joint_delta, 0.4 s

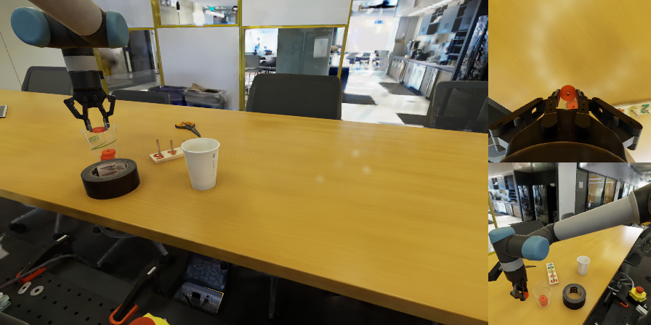R joints -159 -71 94 -109 -92 -27, 494 327 95, -6 -7 -100, 75 -66 0, 34. Camera 0 -362 324, 83 34 -44, 38 -93 0

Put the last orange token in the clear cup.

R488447505503523486466
